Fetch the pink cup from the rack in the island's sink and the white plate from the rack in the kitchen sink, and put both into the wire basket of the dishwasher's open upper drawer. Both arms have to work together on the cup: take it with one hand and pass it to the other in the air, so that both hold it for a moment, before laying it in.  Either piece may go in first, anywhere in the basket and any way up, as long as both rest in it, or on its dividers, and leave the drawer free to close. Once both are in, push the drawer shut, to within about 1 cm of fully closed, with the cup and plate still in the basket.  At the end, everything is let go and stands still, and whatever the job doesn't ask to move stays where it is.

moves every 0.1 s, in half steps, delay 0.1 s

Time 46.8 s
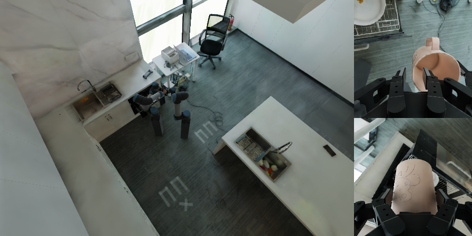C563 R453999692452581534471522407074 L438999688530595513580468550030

L500510498
L500510498
L500508498
L500508498
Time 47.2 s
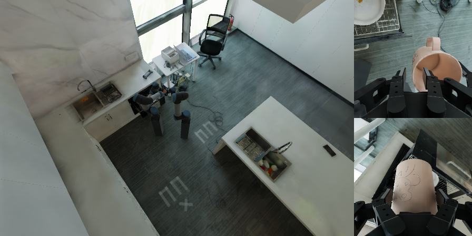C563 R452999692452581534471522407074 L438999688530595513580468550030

L500508498
L500508498
L500508498
L500510498
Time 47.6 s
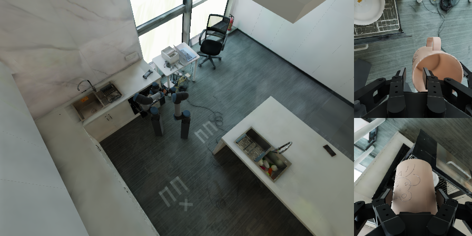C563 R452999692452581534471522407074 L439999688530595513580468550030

L500510498
L500508498
L500506498
L500504498
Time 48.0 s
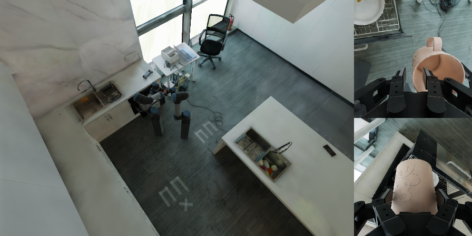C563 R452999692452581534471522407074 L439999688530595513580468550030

L500504498
L498504498
L498504498
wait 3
L500500500500500502470
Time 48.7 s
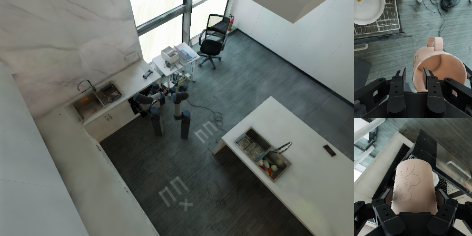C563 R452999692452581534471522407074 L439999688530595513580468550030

L500500500500500500470
L500498500500500500472
L500498500500500500487
L500498500500500502494
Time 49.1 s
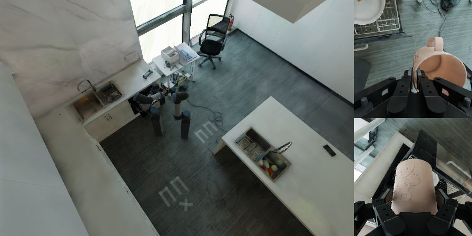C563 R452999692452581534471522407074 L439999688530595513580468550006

L500498500500500500494
L500498500500500500494
hold
hold
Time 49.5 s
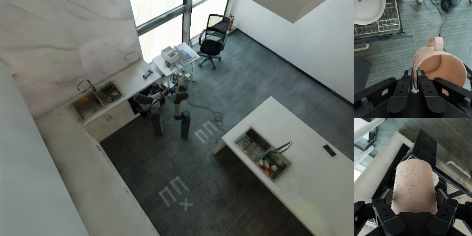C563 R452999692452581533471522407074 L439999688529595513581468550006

hold
hold
hold
R502500502500500500514
R502500502500500500512
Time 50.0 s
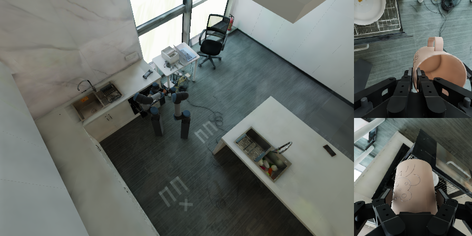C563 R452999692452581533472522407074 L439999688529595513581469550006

R504498500500500500512
R504498500500502500508
R512492497
R519488494
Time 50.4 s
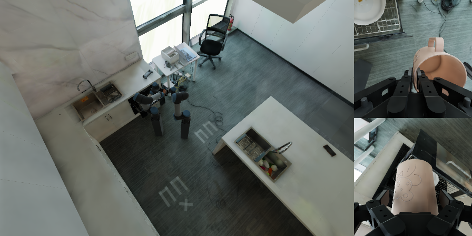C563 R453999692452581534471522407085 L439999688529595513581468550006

R525482489
R525482489
R525482489
R525484489
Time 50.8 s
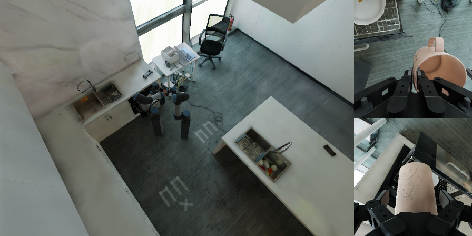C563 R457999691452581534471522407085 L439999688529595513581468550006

R515490490
R508496495
R500500498
hold
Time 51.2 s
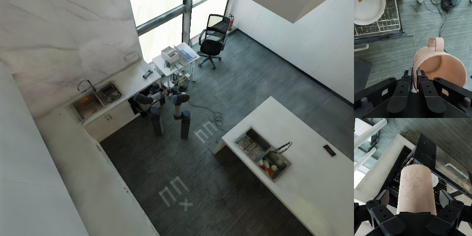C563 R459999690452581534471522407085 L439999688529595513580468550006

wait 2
L492504505500496500494
L471514515496482500494
L437532529492462503494
L400552539486440504494
L366568543483424506494
L339582538481410506494
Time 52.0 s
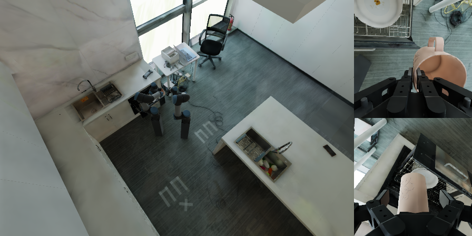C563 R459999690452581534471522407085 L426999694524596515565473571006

L316592524481402506494
L299600506480394504494
L291604485478390504494
L292608460478390504494
